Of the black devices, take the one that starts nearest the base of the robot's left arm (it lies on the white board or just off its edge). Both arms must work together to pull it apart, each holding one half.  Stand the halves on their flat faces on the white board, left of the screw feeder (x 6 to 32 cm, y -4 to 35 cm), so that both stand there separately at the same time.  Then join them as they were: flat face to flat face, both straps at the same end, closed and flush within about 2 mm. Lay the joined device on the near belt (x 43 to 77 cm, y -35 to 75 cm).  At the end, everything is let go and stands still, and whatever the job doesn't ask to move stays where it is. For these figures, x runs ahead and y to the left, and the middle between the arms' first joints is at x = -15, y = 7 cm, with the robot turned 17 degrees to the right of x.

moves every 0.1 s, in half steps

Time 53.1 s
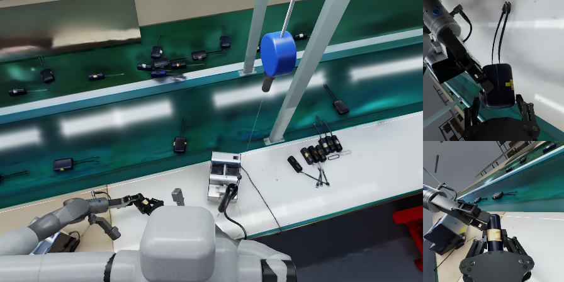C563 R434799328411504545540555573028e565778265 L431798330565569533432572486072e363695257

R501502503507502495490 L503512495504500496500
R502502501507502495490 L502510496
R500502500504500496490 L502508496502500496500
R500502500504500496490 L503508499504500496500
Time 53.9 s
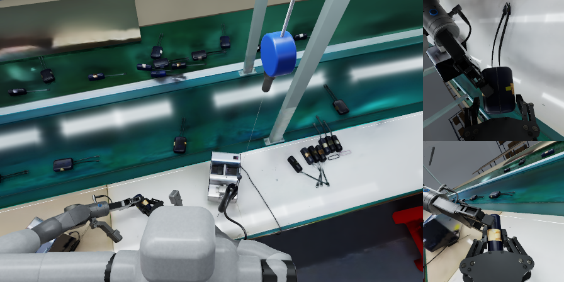C563 R434800328412507547544547577028e565777266 L432801330569562537436576491072e362698258

R500502500504500496490 L504510500
L501506498501502498474
L498504499501502498474
L503500499501500498483
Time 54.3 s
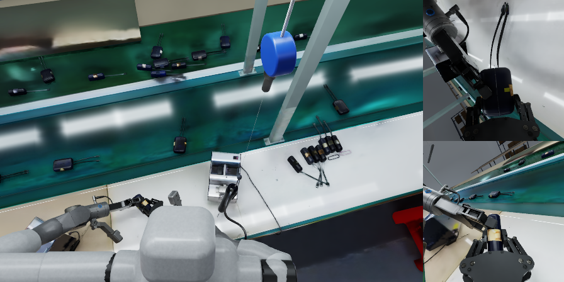C563 R434800328412507547545545577028e565777266 L432802330570561538437577492062e362699259

L503500499500500500484
L503500499500500500484
hold
hold
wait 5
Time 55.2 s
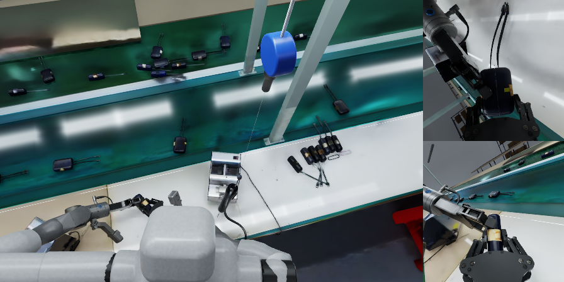C563 R434800328412507547545545577028e565777267 L432802330569561538437577492062e362699259

R500500500500500500519
R500500500500500500519
R500500500500500500514
hold
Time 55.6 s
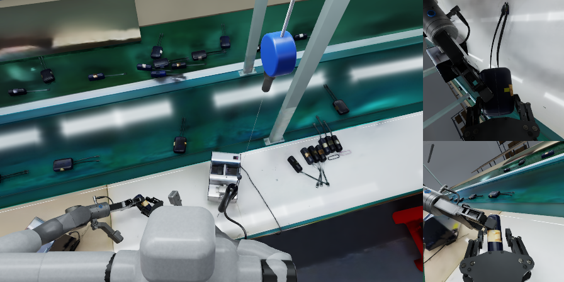C563 R434800328412507547545545577044e565777267 L433802330570561538437577492062e362699259

hold
hold
hold
R509494495500500500519
R518486491500500500519
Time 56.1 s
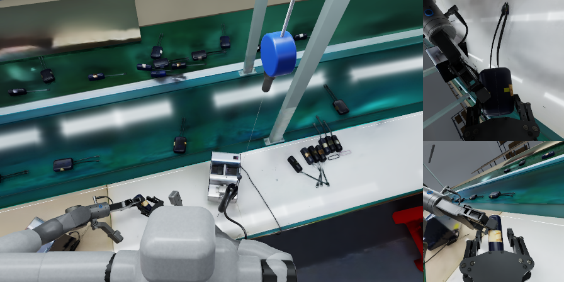C563 R435798328412507546544545578056e567777266 L432802330570561538437577492062e362699259

R529480486500500500512
R538476481
R542470478
R543464477
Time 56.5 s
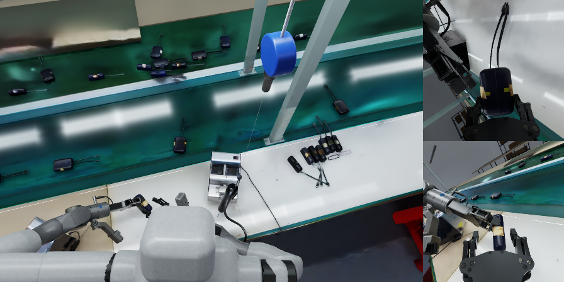C563 R442792324412507546544545578063e574775264 L432802330570561538437577492062e362699259

R527476486
R510494498
hold
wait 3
L496500513502496501490e499504502
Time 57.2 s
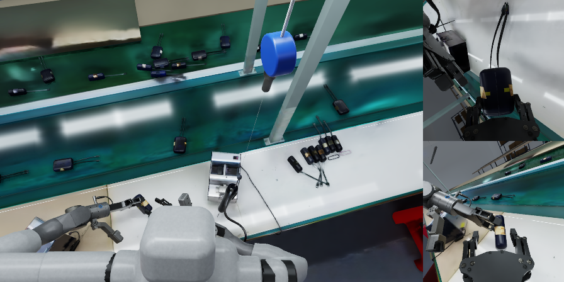C563 R444790323412506546544545578063e577773263 L432802330569561538437577492062e362700259

L481500556508488502490e497518505
L464494614516474504490e496534512
L440484667524458505490e496550518
L417470700527444504490e497564525
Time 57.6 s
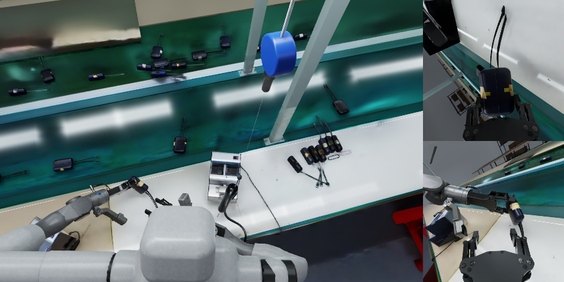C563 R444790323412507546544545578063e577773263 L422801356556557560437577485062e361708262

L393456717525430499490e501574534
L369448716520420492490e508582542
L351450694512412481490e515588546
L342468656502404470490e524590550
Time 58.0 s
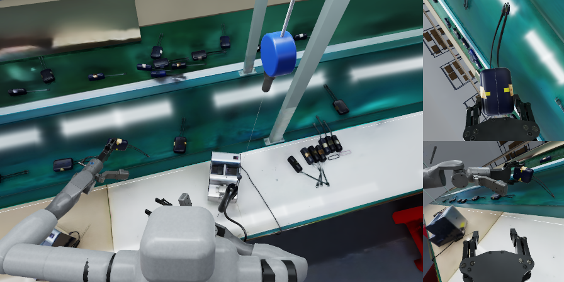C563 R444790323412507546544545578063e577773262 L393793397512548587462583460062e364725271

L356500610488404456490e532588556
L390530568478408440490e540582558
L438558532470416429490e549576560
L496578504465428422490e554568558
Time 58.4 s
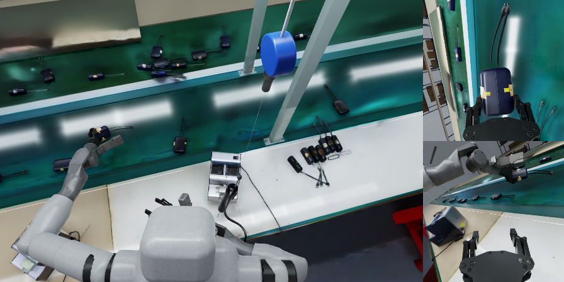C563 R444790323412507546544545578063e577773262 L375804407484568572534572440062e372741283

L553582488463440417490e556558554
L595570480461454416490e554548549
L617550480465466422490e550538543
L617526484472474435490e543528535
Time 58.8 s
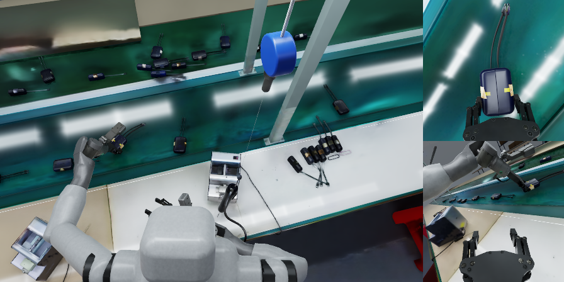C563 R444790323412507546544545578063e577773262 L395818402510587548581520445062e382751292

L597512488478484449490e532518525
L558500495488492470490e519510516
L520496501496496489490e508504506
L504496502
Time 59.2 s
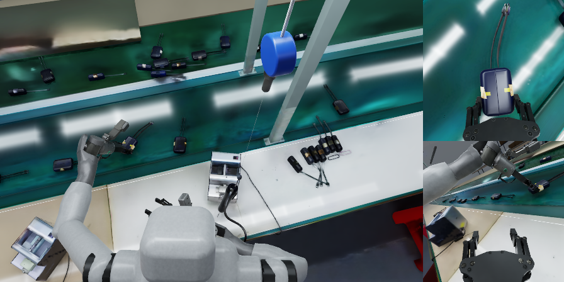C563 R444790323412507546544545578063e577773262 L405819401524588542586501449062e387753295

hold
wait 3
L502506501
L502516501
L501522498
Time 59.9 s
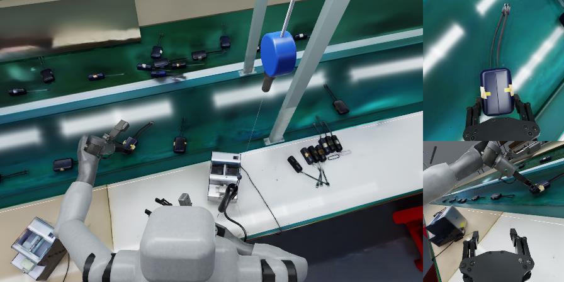C563 R444790323412507546544545578063e577773262 L405820401525587542586500449062e387754295

L499524497
L498522499
L500520500
L498518499
